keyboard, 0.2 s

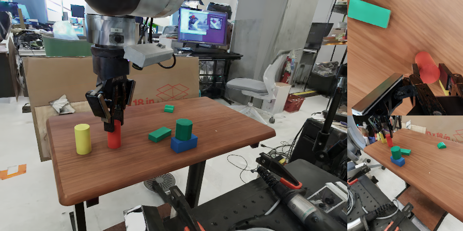R -115 214 419, 0 100 0, -32 0 -95, 30. Camera 273, 4 40 92, 100 -9 0

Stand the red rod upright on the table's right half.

> r3 x30
